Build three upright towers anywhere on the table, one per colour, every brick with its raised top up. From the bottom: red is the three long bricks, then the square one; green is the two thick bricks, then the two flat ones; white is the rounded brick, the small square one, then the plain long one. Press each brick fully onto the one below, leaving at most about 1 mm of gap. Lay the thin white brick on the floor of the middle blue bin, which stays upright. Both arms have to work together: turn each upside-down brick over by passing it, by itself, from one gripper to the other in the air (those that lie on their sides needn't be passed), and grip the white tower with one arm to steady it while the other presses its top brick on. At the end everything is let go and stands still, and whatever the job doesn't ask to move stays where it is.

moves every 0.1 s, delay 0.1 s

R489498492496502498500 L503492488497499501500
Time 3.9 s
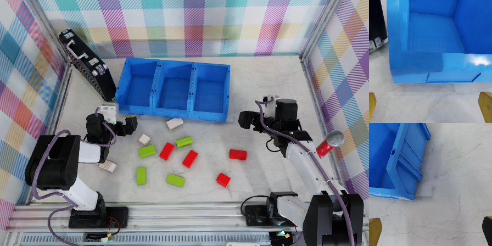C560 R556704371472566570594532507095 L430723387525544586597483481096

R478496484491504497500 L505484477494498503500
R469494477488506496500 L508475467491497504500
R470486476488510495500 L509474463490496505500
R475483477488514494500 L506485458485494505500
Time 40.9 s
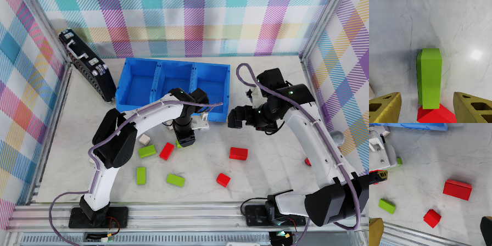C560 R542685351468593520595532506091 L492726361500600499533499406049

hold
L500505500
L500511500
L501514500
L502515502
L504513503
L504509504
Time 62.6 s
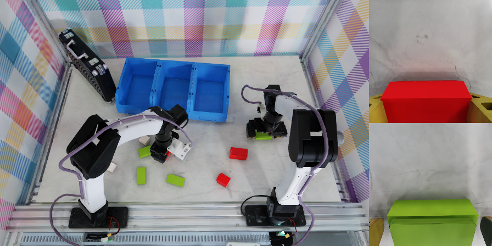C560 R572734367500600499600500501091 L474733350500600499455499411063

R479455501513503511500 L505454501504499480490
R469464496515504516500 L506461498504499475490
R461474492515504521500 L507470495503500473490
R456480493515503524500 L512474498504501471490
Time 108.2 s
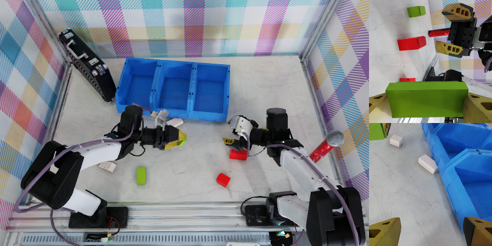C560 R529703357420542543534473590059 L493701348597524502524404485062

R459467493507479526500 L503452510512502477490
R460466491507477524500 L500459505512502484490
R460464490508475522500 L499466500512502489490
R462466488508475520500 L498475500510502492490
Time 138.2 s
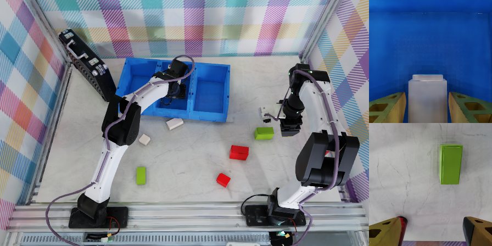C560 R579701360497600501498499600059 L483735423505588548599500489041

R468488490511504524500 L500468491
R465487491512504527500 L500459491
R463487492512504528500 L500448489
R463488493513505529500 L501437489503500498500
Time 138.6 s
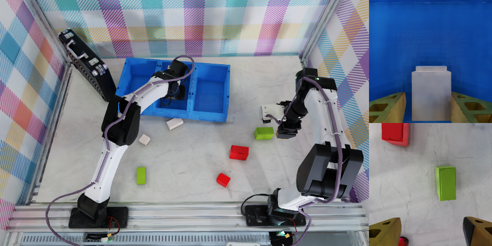C560 R573699358478597510503490599059 L482735421504589545599502489041

R463487494513505528500 L502426489504501498500
R464486495513505528500 L502418488505502497500
R470486498511504523500 L501427489505502498500
R472487498510504522500 L496432483503505499500
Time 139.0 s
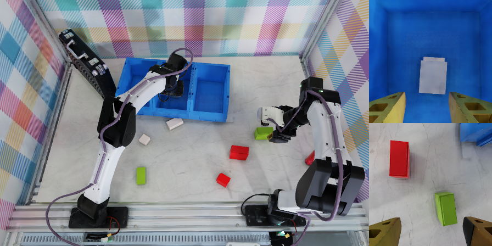C560 R565697355457587522511481598059 L480721419504589545599501489041

R472486498510504523500 L492437477502509501500
R474487496509504522500 L491441476501510501500
R474486497510504522500 L487441471501514502500
R473485497511503523500 L482446467499517504500
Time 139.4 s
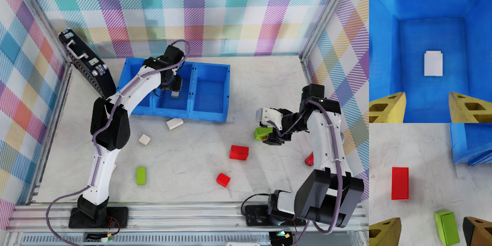C560 R559695354446579528517478596059 L479710415506589545598502482041

R475486497510503522500 L480456466498517505500
R474483497511503523500 L476460465497519505500
R472482497512504525500 L474463461497521506500
R476483497511503522500 L479468466497518505500
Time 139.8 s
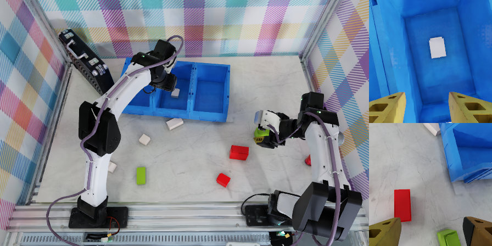C560 R554694352435567536525474593059 L473701407509590542594506466041

R474481497511503523500 L478469464498520505500
R472479498512503525500 L477472461498523505500
R476483497510501521500 L481477465498519504500
R475480497511500522500 L479478464498520504506
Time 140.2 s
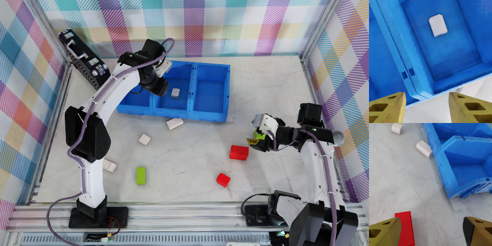C560 R548692350427552545535472589059 L466696399511592537586510449041

R475477498513501524500 L478481462498522504506
R473480495512500524500 L473487454497526505506
R476476496513500523500 L471488453497527506500
R484475500511499517500 L472492453497528506500
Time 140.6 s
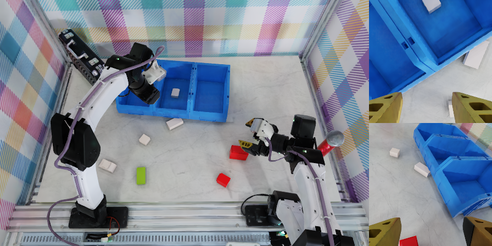C560 R541691349422535552544473585059 L458695390513594530573512433048

R490480501508498512500 L474496454497529506500
R494482500507497507500 L482497464498522504500
R494489497505496505500 L483499465498522503505
R494493495504496503500 L482502463498523503505
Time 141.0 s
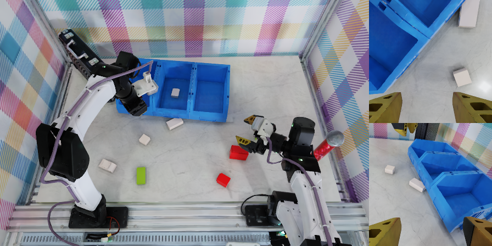C560 R540687350420524555549473583059 L450697380513596523555513418049

R494495494504496503500 L484500467499519502500
R495496495504496502500 L483501468499520502500
R497496496503497501500 L483503467499521503500
R498497498 L485503469499519502500
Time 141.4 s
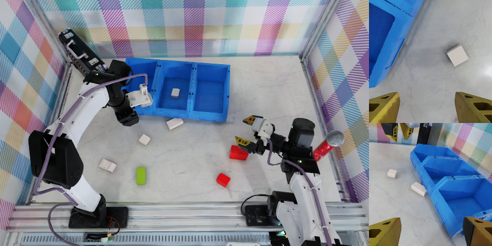C560 R538686349418521554548472583059 L444701371512598517539511409052

L484505469500520502500
L483507468500521502500
L485506471500519502500
L485507472500520502500
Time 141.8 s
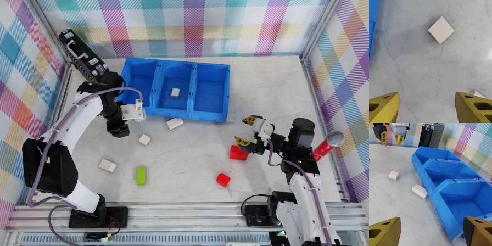C560 R538685349417520553547471584059 L437707362510599511522508403052

L484509472501522503500
L485509474501519502500
L483510472500520503500
L481511473501521504500
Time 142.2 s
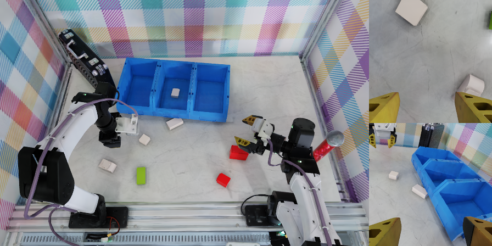C560 R538685349417520553547471584059 L431712355509599507504506400052

L483509475501519504500
L481510473500520505500
L479510474501521505500
L480510474500519505500
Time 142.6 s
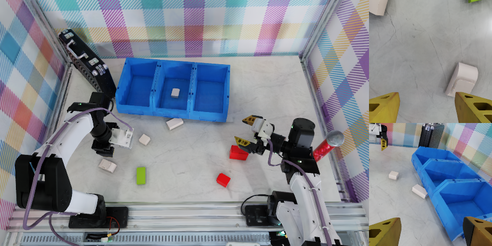C560 R538685349417520553547471584059 L426718348507600503486504401052

L482510477500517506500
L485508482501516505500
L486508483501513505500
L487506485501511504500
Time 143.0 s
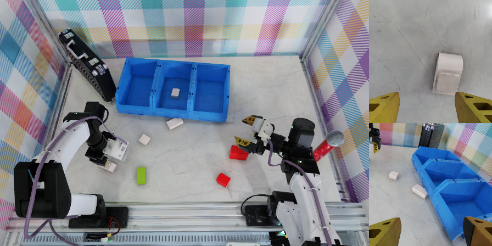C560 R538685349417520553547471584059 L421723342504600501472502404052

L490503488501509504500
L492503490501507504500
L494504491500505503500
L494504491500504503500
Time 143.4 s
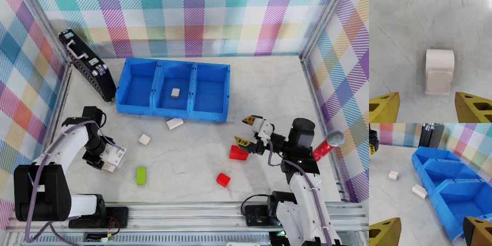C560 R538685349417520553546471584059 L419726339502600501463501407052

L494505491500503503500
L495505490500503503500
L495504491500502503500
L496501492
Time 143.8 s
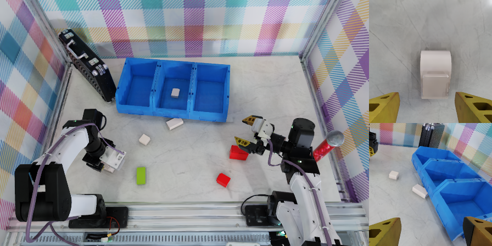C560 R538685349417520553546471584059 L418728339502600501461501408052

L496498493
L497497493
L497497492
L497497492
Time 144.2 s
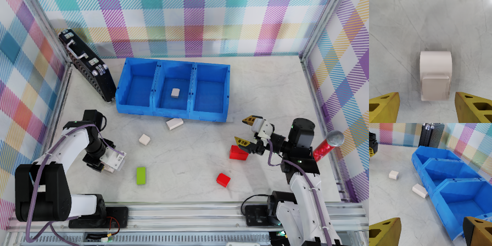C560 R538685349417520553547472584059 L418729339502600501461502408052

L497497493
L498498493
L499500493
L500501493497500500500
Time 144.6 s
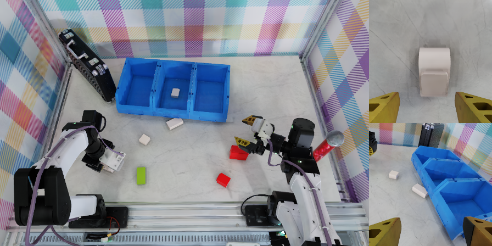C560 R538685349418520553547472584059 L417728339500600503461503408052

L500500494
L500500497
hold
hold
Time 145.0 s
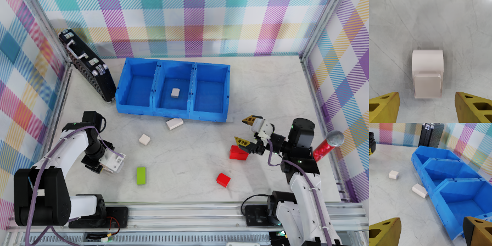C560 R538685349418520553547472584059 L417728337500600501460501408052

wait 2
L500505501
L500511501
L500515501
L500517504
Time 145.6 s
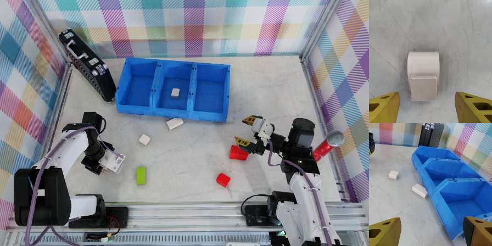C560 R538685349418520553547472584059 L417729335500600499461499408052

L500515508
L500510510503500500500
L500509511504500500500
L500510510504500499500
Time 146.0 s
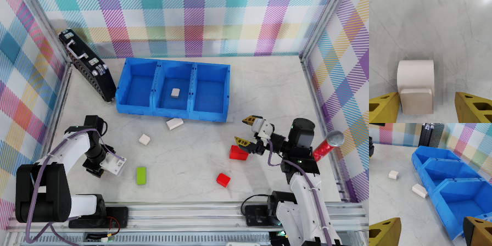C560 R538685349418520553547472584059 L417732335500600498461498408052

L500512509503500499500
L500512508
L501509509503501500500
L501506509503501500500
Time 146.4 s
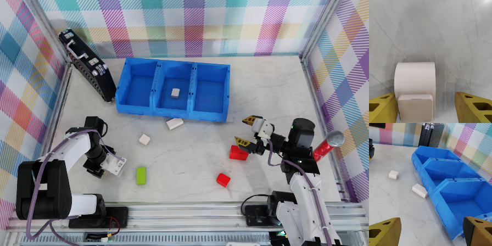C560 R538685349418520553547472584059 L417735335500600498461498408052

L501505509503501500500
L501504508
L501504508
L501504507
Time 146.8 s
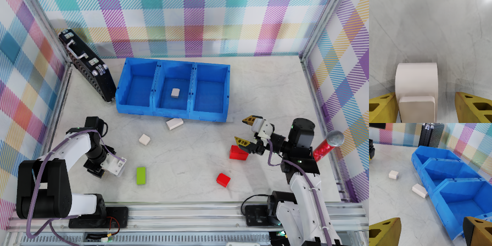C560 R538685349418520553547472584059 L417735335500600498460498408052

L501503506
L501502504
L501501503
hold
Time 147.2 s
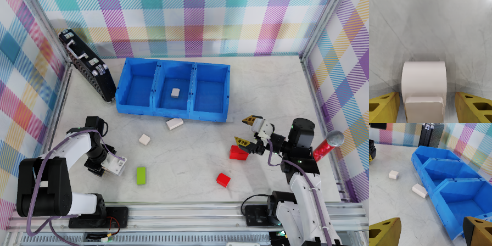C560 R538685349418520553547472584059 L417736337500600500460500408052

hold
hold
hold
L500500499500499499460
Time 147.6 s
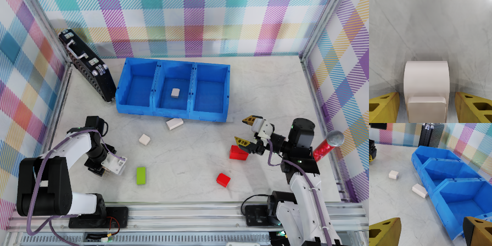C560 R538685349418520553547472584059 L417736337500600501460500408052

L500500499500499499460
L501500499500500499466
L501500499500500499470
L501500499500500499470
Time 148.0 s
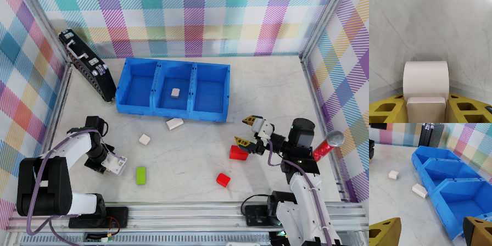C560 R538685349418520553547472584059 L417736337500600501460500408031

L501500499500500499470
L501492499
L501484499
L509473500500498499490
L516462501500495499490
L528462505500490499490
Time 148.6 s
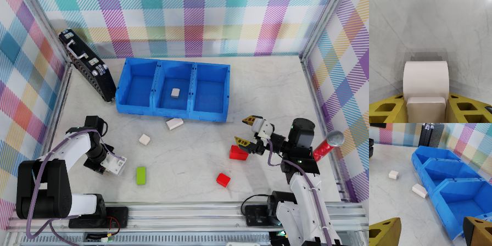C560 R538685349418520553547472584059 L418732337500600501460501408031

L537467503499486499490
L536476499497483499490
L537481500497480500490
L539485502497477500490
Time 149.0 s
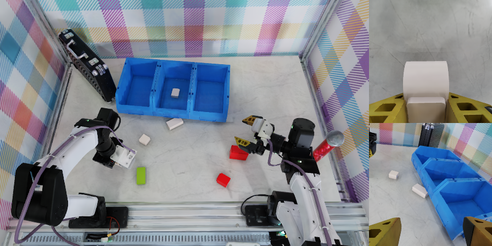C560 R538685349418520553547472584059 L429725339501600502465502406031

L542487504498477500490
L543489506499475500490
L543491507499475500490
L544492508499475500490
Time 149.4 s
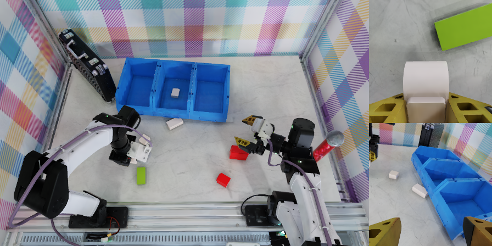C560 R538685349418520553547472584059 L442724340501600501480501402031

L544494508500475500490
L545495509500475500490
L546496509501476500490
L547497511501476500490
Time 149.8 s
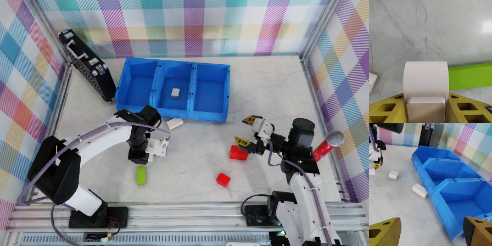C560 R538685349418520553547472584059 L456724341500600499497499400031

L548498511502477500490
L548499512502477499490
L548499511502477499490
L548499512502477499490
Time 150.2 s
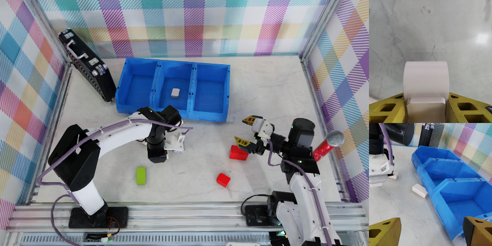C560 R538685349418520553547472584059 L470726343499600498515498401031

L549500511502478499490
L549500510502478500490
L548500508501478500490
L545499507500479500490
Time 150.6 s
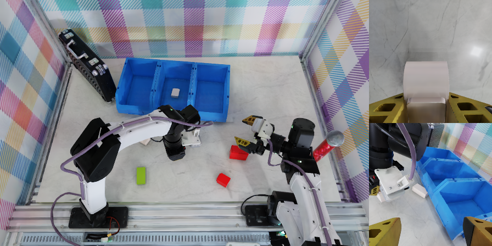C560 R538685349418520553547472584059 L486727346500600500532500405031

L530498505500483501490
L524500503500485501490
L521501501499487502490
L524502501500488502490
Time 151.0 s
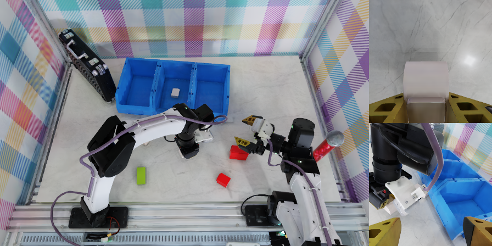C560 R538685349418520553547472584059 L496728348501600500545500411031

L523502501500489501490
L518501500500491501490
L512499501500492501490
L510501501500494501490
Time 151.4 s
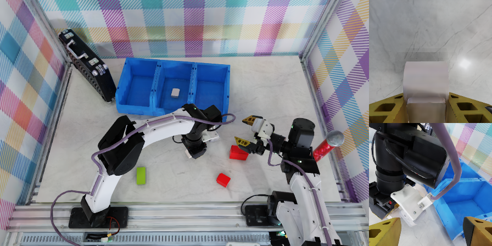C560 R538685349418520553547472584059 L502730349501600500551500414031

L510503500500495501490
L510505500500495501490
L511505500500496501490
L512504501501496500490
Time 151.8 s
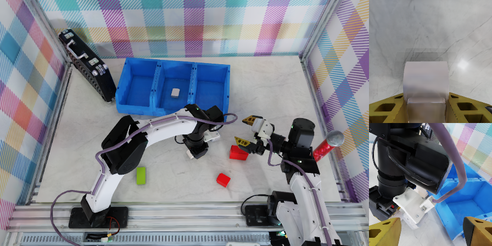C560 R538685349418520553547472584059 L503732349500600499554499416031

L511502501501497500490
L510500501501497500490
L510498502501497499490
L509498502
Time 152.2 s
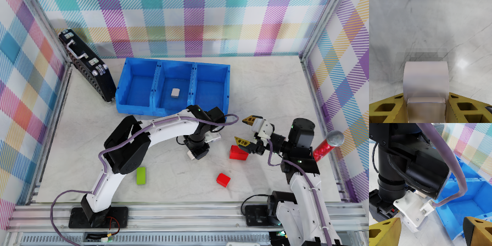C560 R538685349418520553547472584059 L503733349499600499555499417031

L508498501
L508498501
L506498500
L503499499
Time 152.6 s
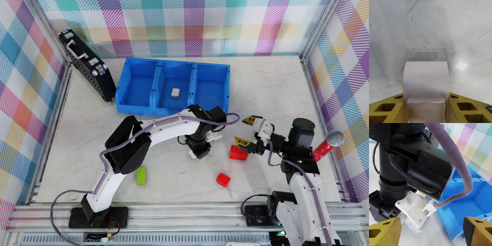C560 R538685349418520553547472584059 L505733350500600500557499418031

hold
hold
hold
hold
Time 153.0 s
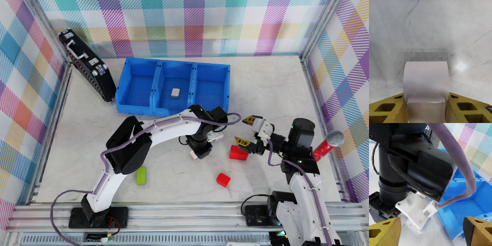C560 R538685349418520553547472584059 L506732349500600500558499418031

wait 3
L500503501
L500506501500501501490
L500507501
L500509501
